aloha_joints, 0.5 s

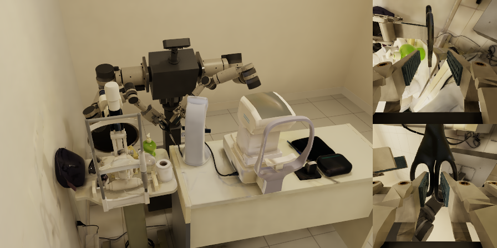R joints -164 -73 20 108 106 -74 -97, 240 -113 130, -27 56 -78, 2 -81 -59, 17. L joints -49 93 18 -118 -60 33 7, 256 -51 148, 14 -67 -73, -40 64 -66, 41. Camera 1888 -385 1265, -80 20 -56, 24 97 0
[-0.854, 1.631, 0.319, -2.057, -1.053, 0.579, 0.120, 0.54, -2.860, -1.270, 0.356, 1.881, 1.846, -1.298, -1.691, 0.23]

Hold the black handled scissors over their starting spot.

[-0.854, 1.631, 0.319, -2.057, -1.053, 0.579, 0.120, 0.54, -2.878, -1.220, 0.329, 1.891, 1.928, -1.173, -1.592, 0.00]
